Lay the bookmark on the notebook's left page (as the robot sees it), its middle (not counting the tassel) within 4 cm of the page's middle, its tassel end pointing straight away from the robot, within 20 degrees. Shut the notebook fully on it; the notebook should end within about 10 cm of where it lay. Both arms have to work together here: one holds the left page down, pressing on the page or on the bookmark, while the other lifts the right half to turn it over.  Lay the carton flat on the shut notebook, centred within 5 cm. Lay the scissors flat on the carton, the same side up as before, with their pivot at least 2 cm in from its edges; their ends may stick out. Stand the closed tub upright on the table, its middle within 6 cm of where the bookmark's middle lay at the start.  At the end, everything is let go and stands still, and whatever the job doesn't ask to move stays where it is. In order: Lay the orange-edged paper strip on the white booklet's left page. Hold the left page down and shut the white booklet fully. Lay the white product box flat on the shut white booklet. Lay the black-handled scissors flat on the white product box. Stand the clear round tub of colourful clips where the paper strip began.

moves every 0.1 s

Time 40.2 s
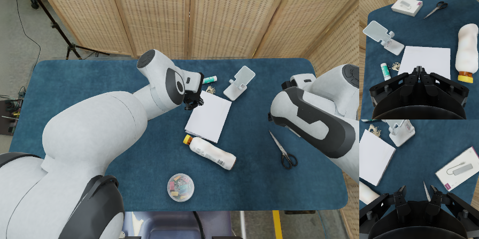C568 R596680326495599510598503517060e569555224 L525689348554584502477517404001e455578252

R523510502501493501500 L526496500504497500499
R516507505502493501500 L517499504504496500499
R520508503502490501500 L519499509506495500499
R535514501502489501500 L537498507509494500499
R523509502501494500500 L528501502505496500499
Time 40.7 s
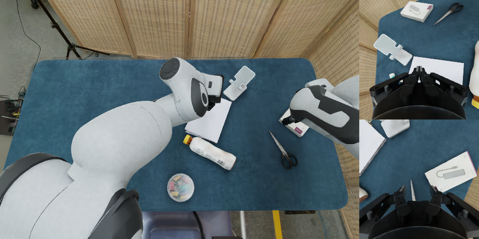C568 R610686327492599512595504532060e575559230 L540687349553583515484527405001e462579250

R515506504502494501500 L519503505504496500499
R519507504503490501500 L520502510506495500499
R536513502503489501500 L536502508508494500499
R523510502501493500500 L527505501505496501499
R515507505501493501500 L518507506505496501499
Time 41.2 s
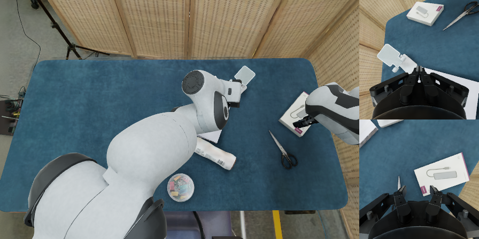C568 R622691328490598514589503546060e582564235 L552689352551582527492536407001e471584250

R519507504502490501500 L519505511506495501499
R536513501502489501500 L535508508508494500499
R523510501501493501500 L526508501505496500499
R514506505502493501500 L518507506504496500499
R519507505503490501500 L519506511505495501499
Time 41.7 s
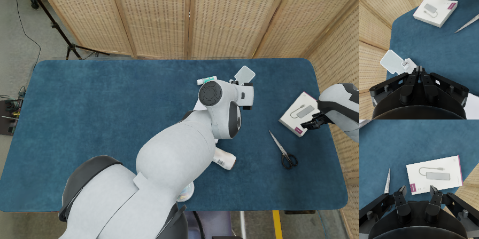C568 R633695329487598516580501560060e589568238 L563691355548579539499545411001e479592249

R535514502502489501500 L535510508508495501499
R523510501501494501500 L526511500505497500499
R514506505501496500500 L514512505503498500499
R513505504501494500500 L508510511502498500499
R523510501501495500500 L519514506
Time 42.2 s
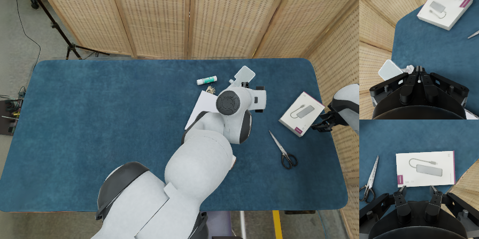C568 R646701330484597517572500569060e596575240 L575697357546576546503551414001e489603247

R521510500500496501500 L521515499502498500499
R510505502500497500500 L511508504502498500499
R506503503 L506505505
R507504501 L505508503
R508505500 L505508502
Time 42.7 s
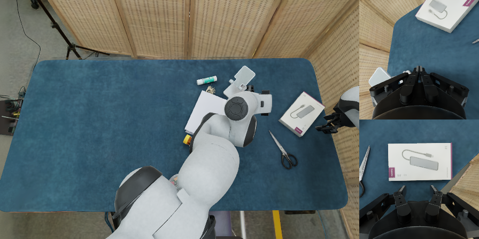C568 R652704331483597517571500571060e601579242 L580701358545575548504552415001e493611246

R507503501500499500500 L506507501
R506503501 L505505501
R506503501 L504506501
R506503500 L504506502
R503501500 L503504501
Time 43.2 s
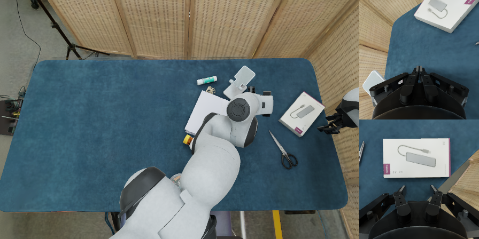C568 R655706331483597517570500571060e603582243 L582704358545575548504552415001e494615247

L502502501
L500501500
hold
hold
hold
hold
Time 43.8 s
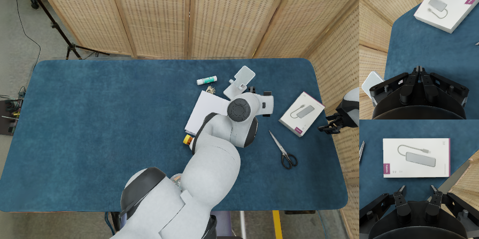C568 R655706331483597516570500571060e603582243 L583704358545575548504552415001e495616246

hold
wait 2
R497509501500499500500
R495517502
R494520504501498500500
R496515504
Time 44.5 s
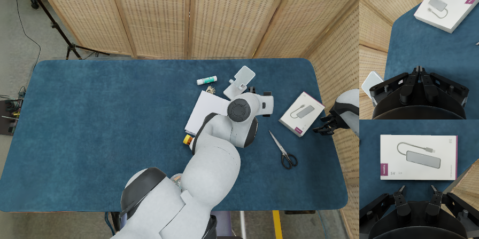C568 R653712331483597516568500573060e604584245 L583704358545575549504553415001e495616246

R496506505
R496504506
R492504511500498500500
R490503514500495500500
R488501517500492500500
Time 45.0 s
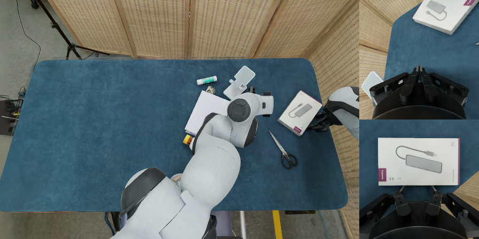C568 R648714336482597515564500577060e603587247 L583704358545575549504553415001e495616246

R488500516500490501500
R487501516500489501500
R485501517500489500500
R484501517500489500500
R483501516500489500500
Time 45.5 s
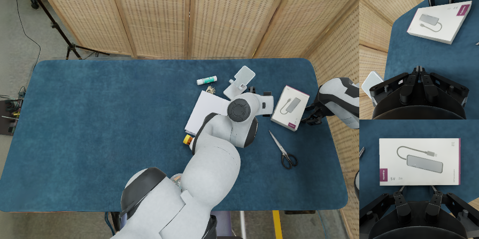C568 R640713344479597511547500588060e602590250 L583704358545575549504553415001e495616246

R484501514500489500500
R483501513500489500500
R481501513500489501500e504508502
R481501513501489501500e506509501
R483501511501489501500
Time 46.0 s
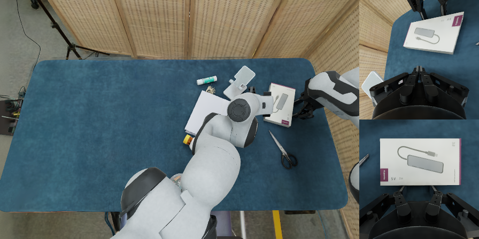C568 R630714351477597506528500596060e602593252 L583704358545575549504553415001e495616246

R483501509500490500500
R487501508500494500500
R490501506500495500500e505505499
R493501503500495501500e509506497
R492501504500495501500
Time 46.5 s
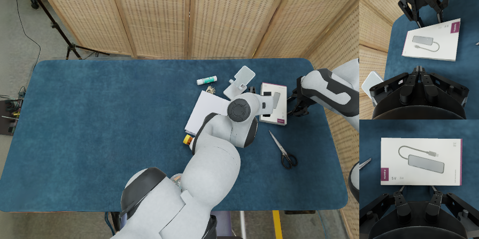C568 R624714354476597503516501599060e603595253 L583704358545575549504553415001e495616246

R492501504500496500500
R493501503
R494501502500497500500e507504497
R495501502501496501500e509505496
R494500503501497501500
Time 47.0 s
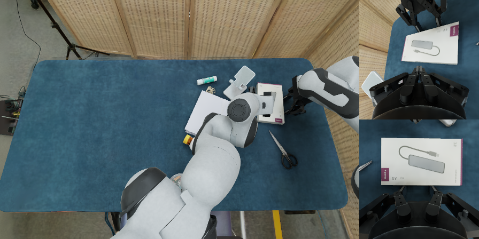C568 R621714355476597502510500600060e605596253 L583704358545575549504553415001e495616246

R495501502
R495500502
Re504503498
Re505503498
hold
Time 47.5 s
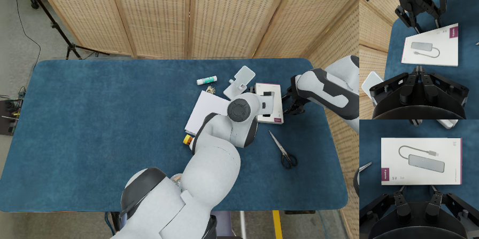C568 R620714355476597502509500600060e605597252 L583704358545575549504553415001e495616246

hold
hold
hold
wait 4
L499507499501499500499
L498515499
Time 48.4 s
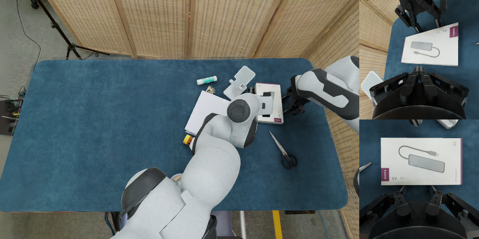C568 R620714355476597502509500600060e606597252 L583706358545575549505553415001e495617246

L499517498
L501513499500499500499
R501500501500499500500e508506497 L504505500
R502501502e509508497 L505506500
R501501501 L507504499
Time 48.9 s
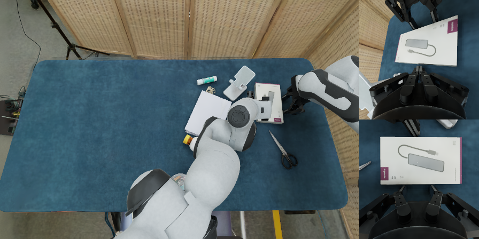C568 R620714356476597502508500600060e608598252 L584712358544575550505553416001e496622246

R497500501 L508501500
R490499502 L509499500
R490499500 L510500499
R492499499 L508499499
R492497499e504501497 L506497497
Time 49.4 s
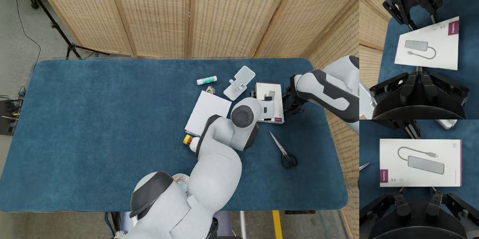C568 R619714356477597503509499600060e607598251 L586712358543575550505554416001e497625245

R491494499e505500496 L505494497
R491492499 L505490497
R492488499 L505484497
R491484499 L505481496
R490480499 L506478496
